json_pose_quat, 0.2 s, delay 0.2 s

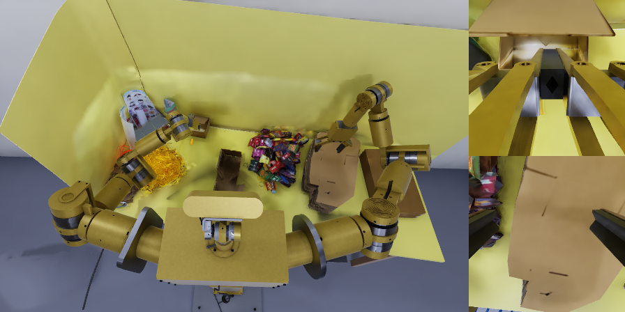R 442 -451 165, 4 3 -100, 1 -100 -3, 91. L 621 190 70, 47 -8 -88, -16 -99 0, 0. Camera -174 -20 1198, 49 0 -87, 2 -100 1
{"right": {"position": [0.442, -0.451, 0.165], "rotation": [0.014, -1.000, -0.003, -0.022], "gripper": 0.091}, "left": {"position": [0.621, 0.190, 0.070], "rotation": [0.022, 0.965, -0.078, 0.247], "gripper": 0.000}}

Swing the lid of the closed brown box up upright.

{"left": {"position": [0.609, 0.195, 0.058], "rotation": [0.023, 0.965, -0.078, 0.249]}}
